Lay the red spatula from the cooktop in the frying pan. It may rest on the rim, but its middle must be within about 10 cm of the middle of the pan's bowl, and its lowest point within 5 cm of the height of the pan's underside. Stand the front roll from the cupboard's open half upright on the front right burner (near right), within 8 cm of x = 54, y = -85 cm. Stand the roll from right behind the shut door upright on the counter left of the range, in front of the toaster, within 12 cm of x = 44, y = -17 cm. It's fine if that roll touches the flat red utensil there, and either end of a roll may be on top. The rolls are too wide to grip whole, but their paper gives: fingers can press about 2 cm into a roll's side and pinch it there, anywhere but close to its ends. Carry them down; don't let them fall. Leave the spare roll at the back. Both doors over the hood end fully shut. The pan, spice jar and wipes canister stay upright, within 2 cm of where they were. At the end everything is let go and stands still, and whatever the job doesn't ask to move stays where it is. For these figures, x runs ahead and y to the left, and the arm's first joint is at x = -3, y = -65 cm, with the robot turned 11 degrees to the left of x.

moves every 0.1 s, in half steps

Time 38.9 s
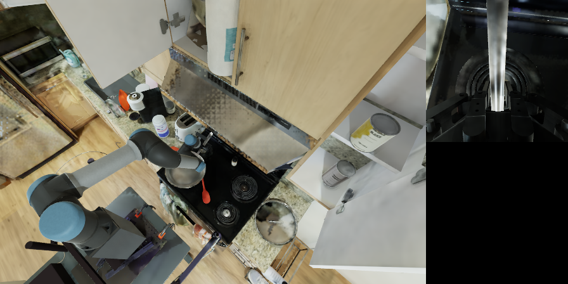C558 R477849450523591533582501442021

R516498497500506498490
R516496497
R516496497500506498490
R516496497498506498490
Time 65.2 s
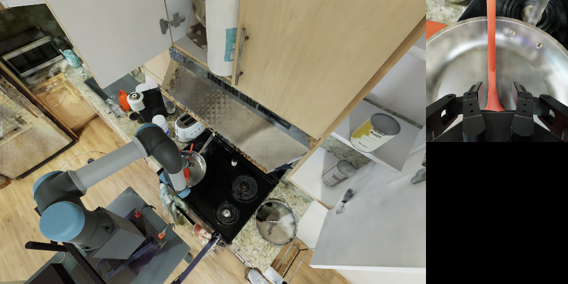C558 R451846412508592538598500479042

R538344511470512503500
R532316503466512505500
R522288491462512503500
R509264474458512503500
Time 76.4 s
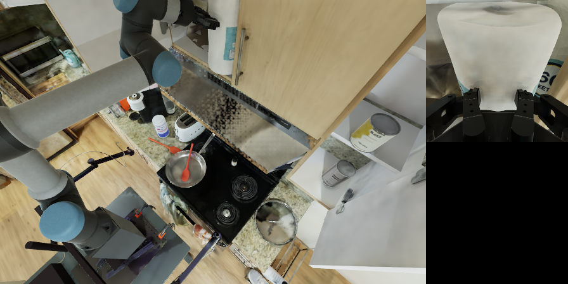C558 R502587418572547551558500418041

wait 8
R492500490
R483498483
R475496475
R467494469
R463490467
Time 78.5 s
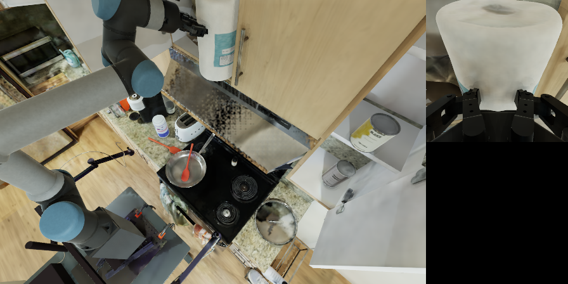C558 R493588408572548550557500418041

R465488469
R465486469
R463484465
R461484465
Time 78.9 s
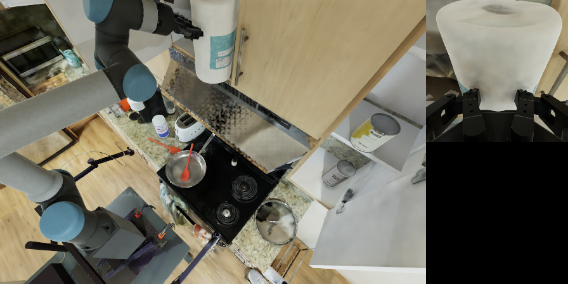C558 R489587405572548550557500418041

R461484465
R463484467
R465486469
R469484471
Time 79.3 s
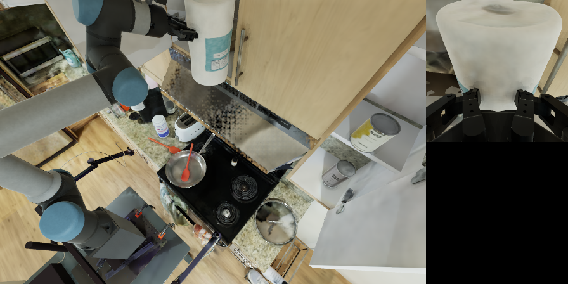C558 R486586401572547550557500418041

R471484473
R473482475
R475482479
R477482481
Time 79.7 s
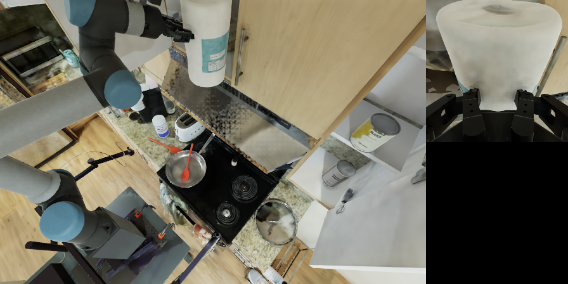C558 R483585398572547550557500418041

R479482483
R481484483
R482484485
R482486487
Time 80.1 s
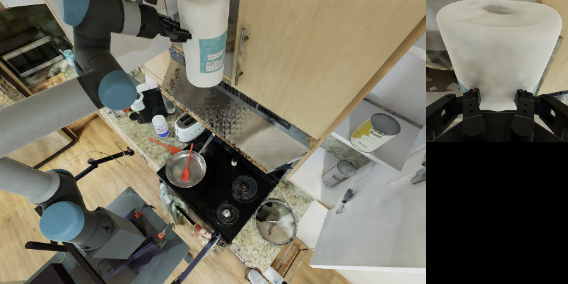C558 R482584397572547550557500418041

R484486488
R484488490
R486488490
R486488490
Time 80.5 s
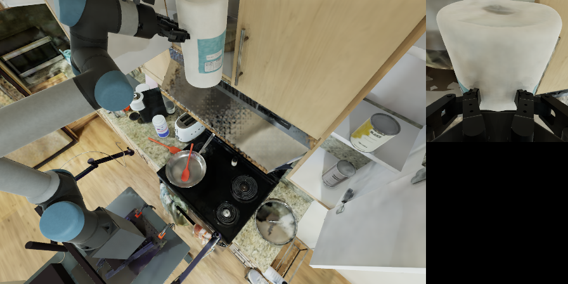C558 R481584395572547550557500418041

R486488492
R486488492
R486488492
R488490492
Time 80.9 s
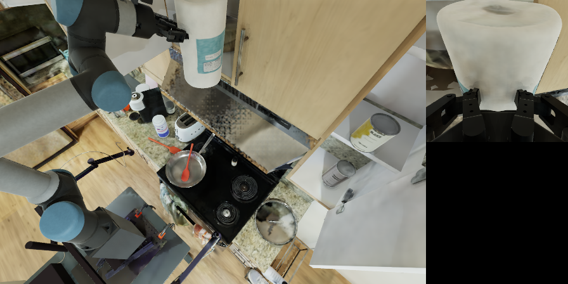C558 R480583395572547550557500418041

R488490492
R488490492
R488490492
R488488492
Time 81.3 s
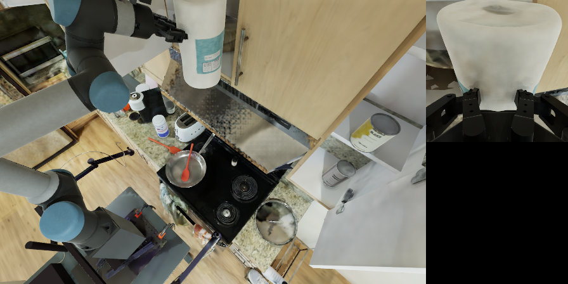C558 R479583394572547550557500418041

R488488494
R488490494
R490490496
R490492496
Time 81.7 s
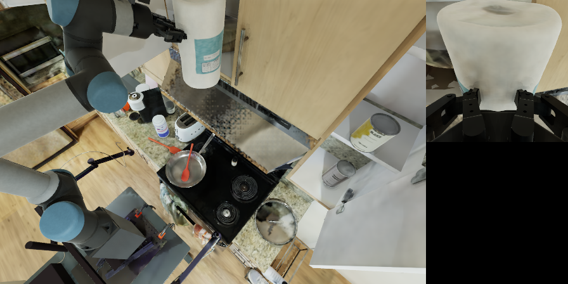C558 R479582393572547550557500418041

R492492496
R492492498
R492492498
R494494498
R496496500
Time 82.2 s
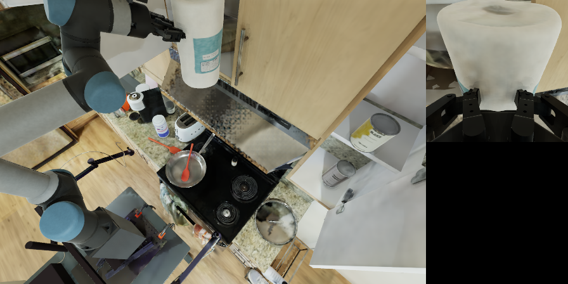C558 R478581393572547551557500418041

hold
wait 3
R496510490500504502490
R487532456500518504490
R469566407500536508490
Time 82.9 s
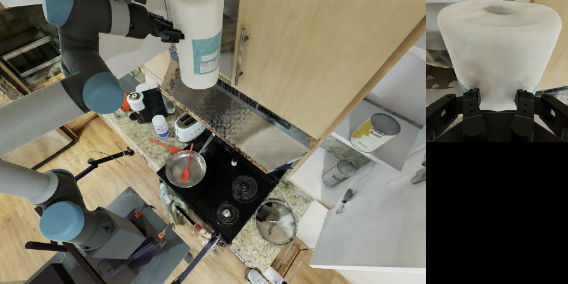C558 R477583391573547549556501417041

R449600350502554510490
R428630304502570510490
R439608334502558508490
R428618316502564504490
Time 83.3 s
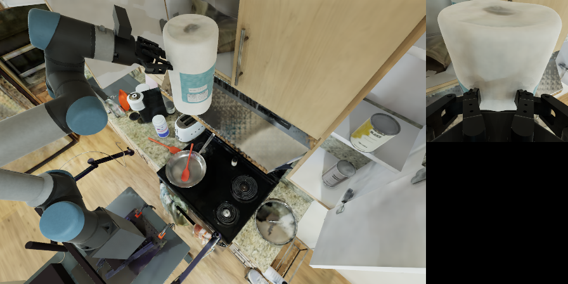C558 R470596372581551531534503406041

R424618314504564502490
R422616315504562498490
R433596344504552498490
R453568390502536498490
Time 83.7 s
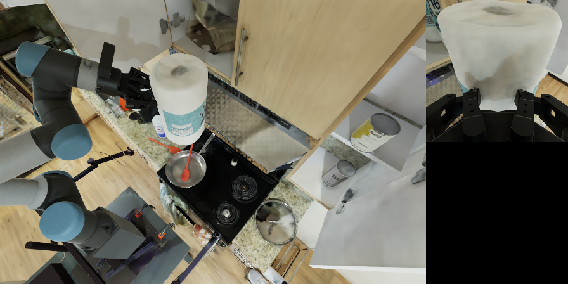C558 R461609352585551511510504401041

R472540433502522498490
R485520464500512498490
R493510482500506498490
R496504492
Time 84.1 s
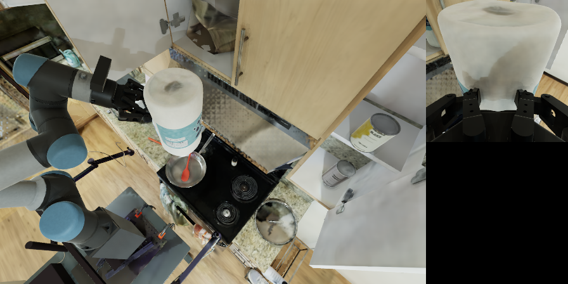C558 R459613345586550505504504400041

R500502496
hold
hold
hold
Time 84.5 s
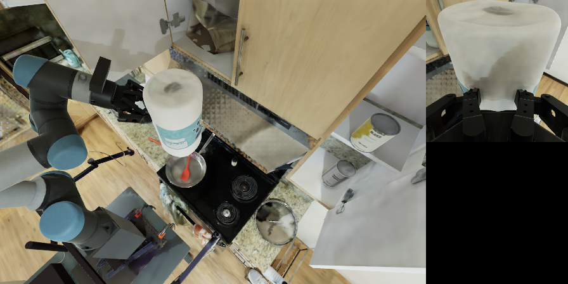C558 R459613345587550505503504400041

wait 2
R508512502500502502490
R528546503498510504490
R554598502496520506490
R578660496494532508490
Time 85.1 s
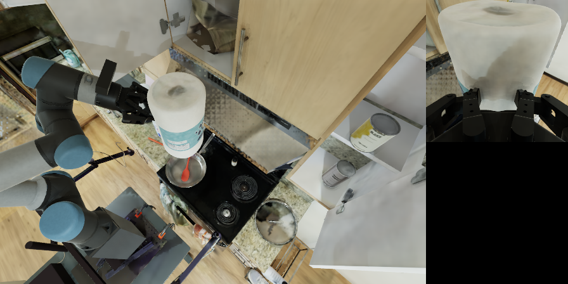C558 R461617345586551501499504400041

R593720485492544508490
R575688482492538506490
R569722466490544504490
R554746446488548504490
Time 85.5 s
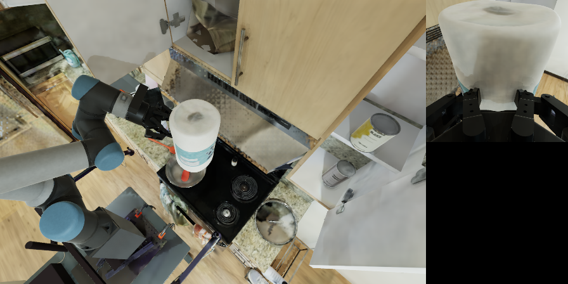C558 R472642344584553485483500402041

R538700451490538502490
R520720431488542500490
R501722412484544497490
R481726395482546495490
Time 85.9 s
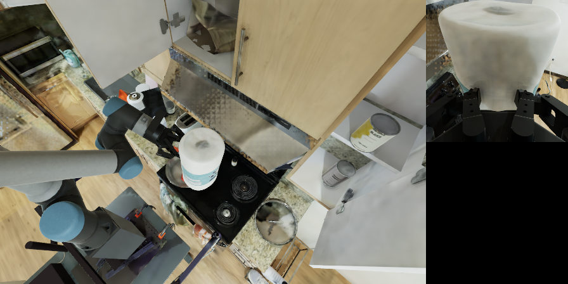C558 R475665338580552471468496405041

R465712389480546493490
R457676395482540493490
R461628415486530494490
R470580441490520496490
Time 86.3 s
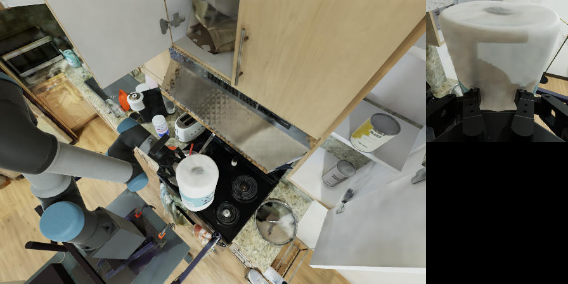C558 R471691324574547452450490414041

R481546463494512498490
R489524480496506500490
R494512490
R498506494
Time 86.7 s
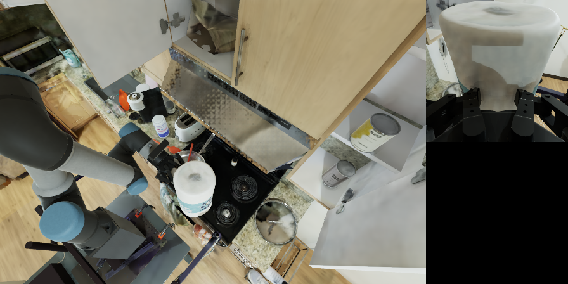C558 R469695321572546448447489416041

R498504496
hold
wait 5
R506502504
R518512513502498500490
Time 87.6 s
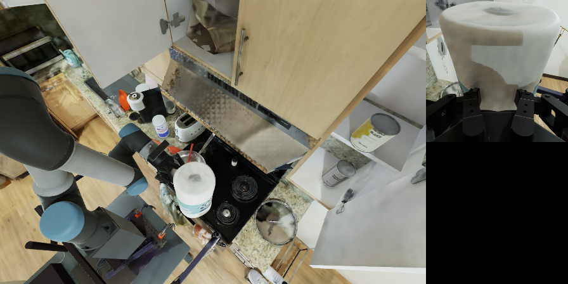C558 R469695321572546448447488416041

R539528523504496500490
R563548538506494502490
R589574549508492502490
R610600559508490502490
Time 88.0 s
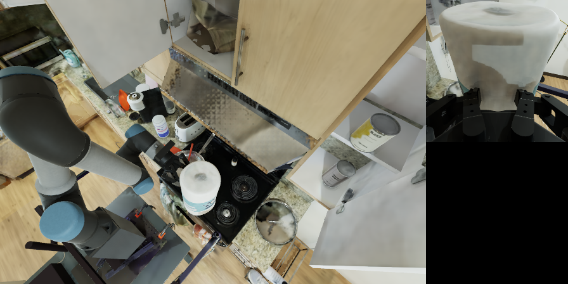C558 R474699324573547450448489415041

R628628566510488502490
R640658568510486502490
R646686565510484502490
R646712557510482500490
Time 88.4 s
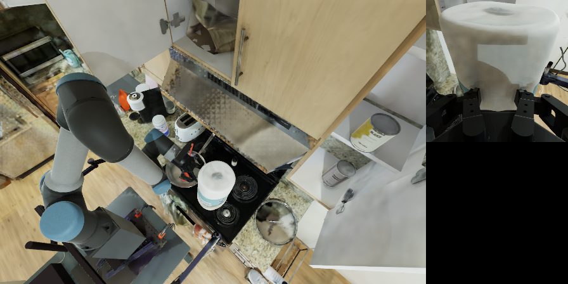C558 R492718332575550456453493412041

R611670541508486500490
R601686531508484498490
R591702521506482496490
R584728513506480496490
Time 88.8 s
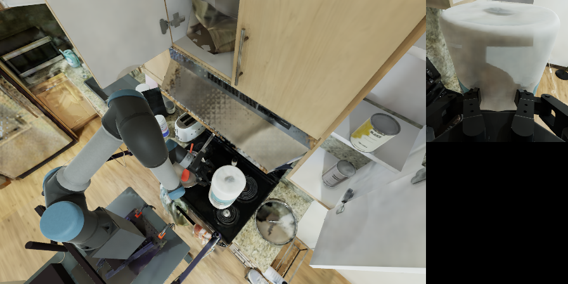C558 R505741337577551463459496409041

R570748502506478494490
R548696498504482494490
R530698489502482492490
R513696480502482492490
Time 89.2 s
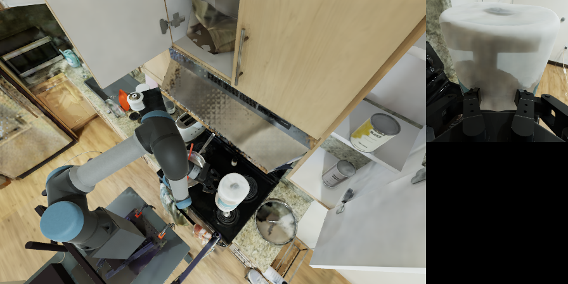C558 R512767336581550470466498406041

R499702474500482490490
R483700467500482490490
R471686465500482490490
R465660467500484490490
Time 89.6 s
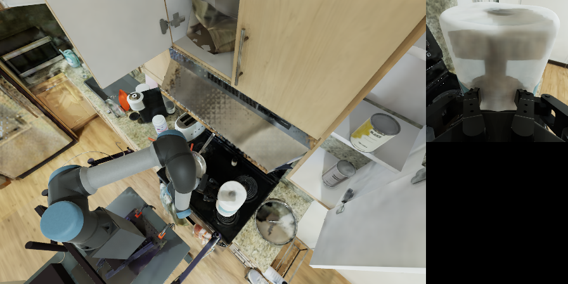C558 R511790333585547476473500404041

R463628471500486492490
R469592479498490494490
R478558487498494496490
R488534494
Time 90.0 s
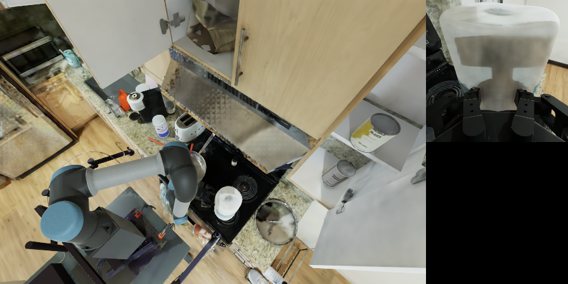C558 R507803330587544479477500403041

R494516498
R498508500
hold
hold
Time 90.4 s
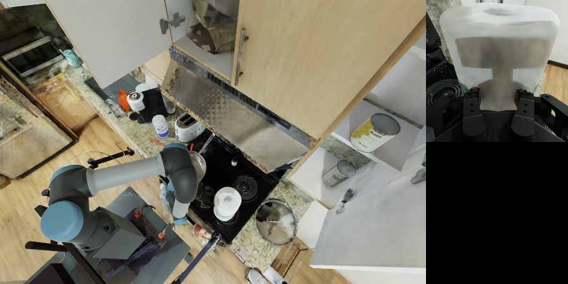C558 R506805329587544479477500403041

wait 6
R500506500
R500514500
R500520500
R500522500
R500524500500500498490
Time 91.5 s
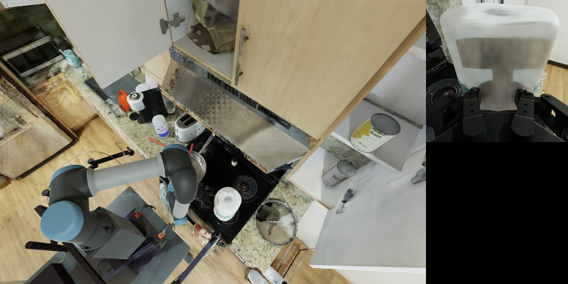C558 R506806330588544480478500403041

R500522500
R500522500
R500520500
R500518500
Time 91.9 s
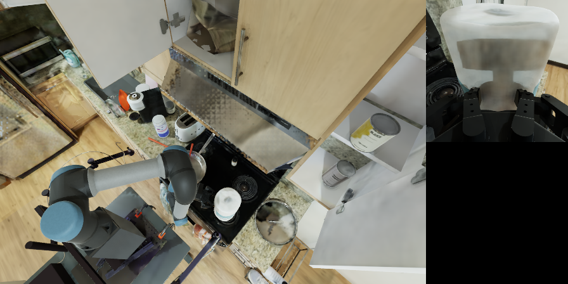C558 R506809330588543480478500402041

R500516500
R498514500
R498512500
R498512498
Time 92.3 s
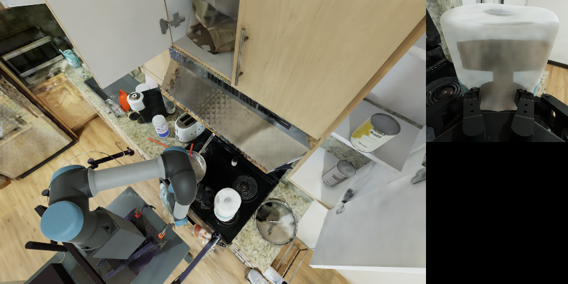C558 R506810330588543480478500403041

R498510500
R500510500
R500510500
R500510500500500498490
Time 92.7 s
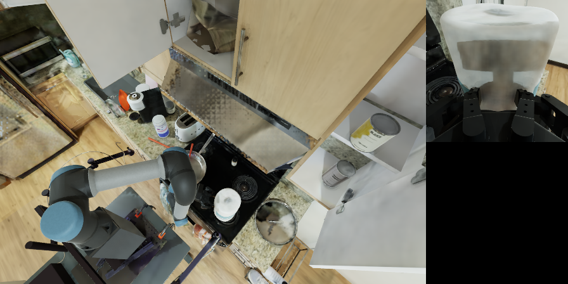C558 R506811330588543480478500403041

R500510500
R498510500
R498510500
R498510500
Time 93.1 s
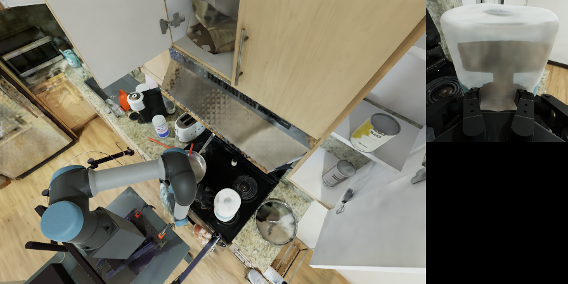C558 R506813330589542480478501402041

R500510500
R500508500
R500506500
R500504500
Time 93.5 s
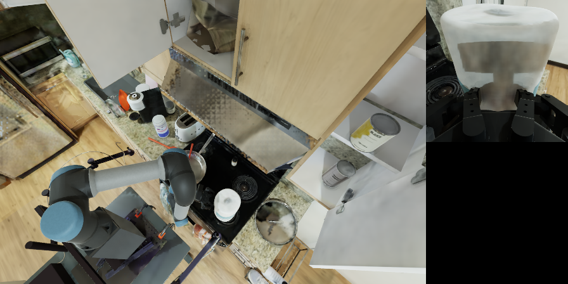C558 R506813330589542480478501402041

R498502500498500500514
R498502500498500500512
R498502500498500500512
R498502500500500500512
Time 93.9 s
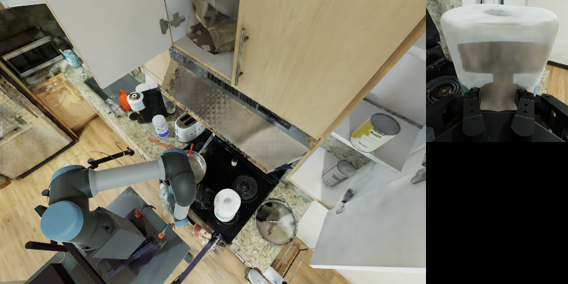C558 R506814329589541480478500403047

R500500500500500500512
hold
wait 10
R496496502496500504500
R484486507484498513500
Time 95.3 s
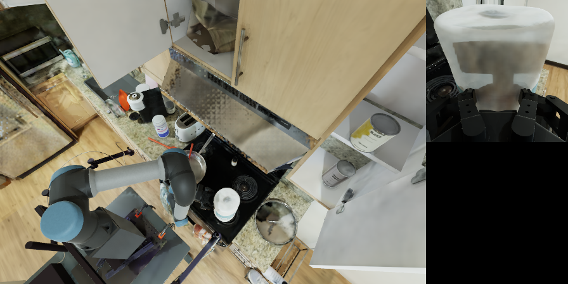C558 R506814329588542480478500402053

R462466515467494527500
R433442520445490544500
R397410519424486558500
R362376510404480567500
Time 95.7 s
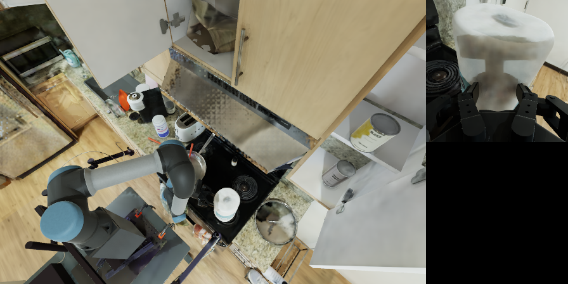C558 R499808331582551473483478404053

R330344495390474573500
R309316476382468574500
R347350475406472557500
R347340463408470553500
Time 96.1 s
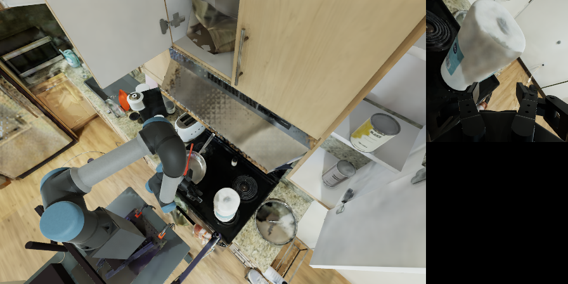C558 R479790330569558457505437423053

R355342455412470547500
R365348452419470541500
R389372457433474532500
R425410468453482523500
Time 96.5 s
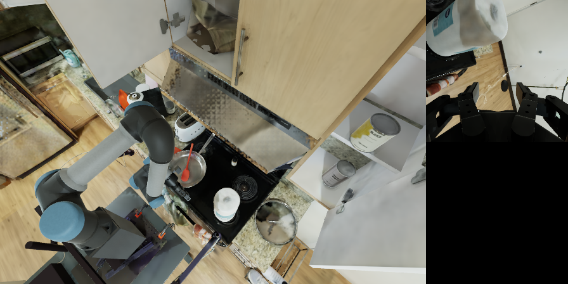C558 R464772325565554447526418449053

R455444481472488513500
R478470489486494508500
R490486496492496504500
R496492500
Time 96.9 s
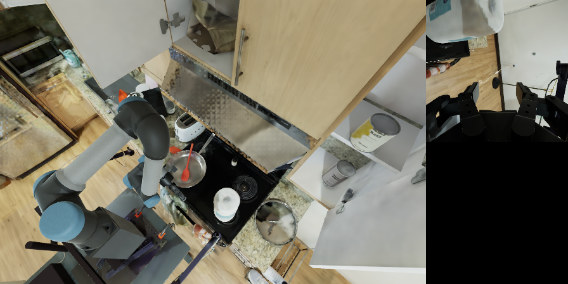C558 R460768323565552444531415457053

R498496500
hold
hold
hold
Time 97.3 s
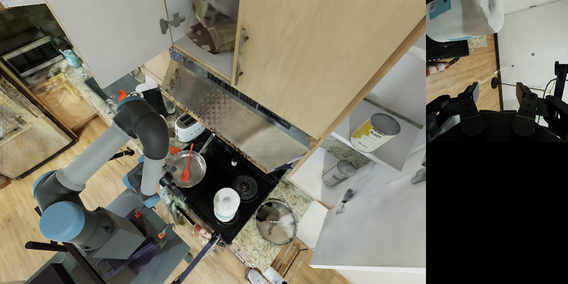C558 R459767323565551444532415458053

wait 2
R504496506502500498500
R515480522506500496500
R531454547512498494500
R548420576518494491500
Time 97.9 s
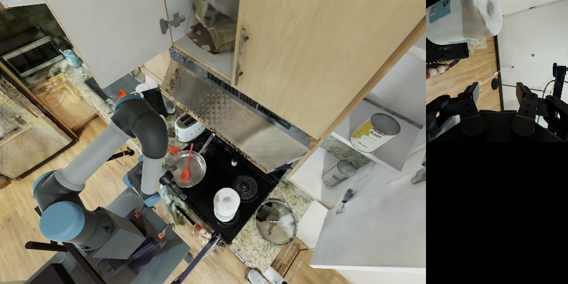C558 R461765325566552445531415457053

R563384604524492489500
R572346626530488485500
R574308644537486483500
R556342616530488487500
